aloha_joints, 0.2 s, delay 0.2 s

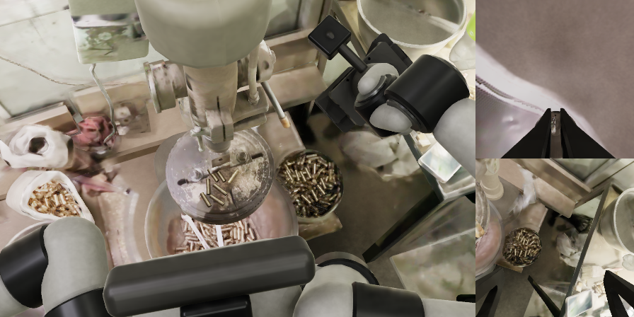R joints -113 102 -80 -141 83 64 -2, 286 -257 619, 60 -2 -80, 47 -80 37, 89. L joints 0 78 -46 -80 9 -24 -29, 220 385 75, 14 -44 -89, -95 -30 0, 8. Camera -78 -10 1203, 42 -8 -91, -19 -98 0
[0.003, 1.364, -0.804, -1.393, 0.152, -0.413, -0.502, 0.09, -1.968, 1.783, -1.405, -2.461, 1.445, 1.119, -0.035, 0.99]

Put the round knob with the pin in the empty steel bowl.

[0.017, 1.319, -0.778, -1.352, 0.129, -0.417, -0.511, 0.00, -1.968, 1.783, -1.405, -2.461, 1.445, 1.119, -0.035, 0.99]
